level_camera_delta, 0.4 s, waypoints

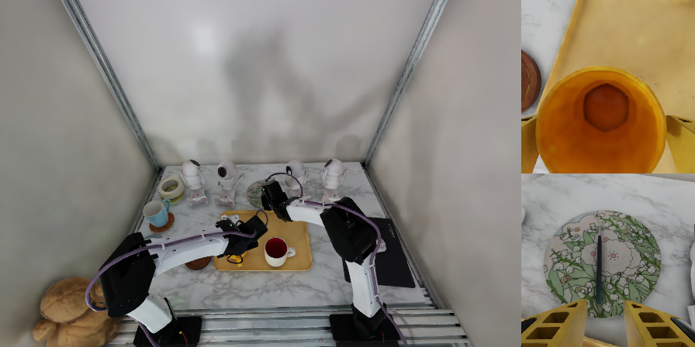R 23 768 588, -17 65 74, 97 -1 23, 29. L -111 753 368, -16 87 47, 95 0 32, 92. Camera 841, -2 72 69, 100 2 0

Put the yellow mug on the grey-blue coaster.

R498495498499499501501 L496504502500500500501
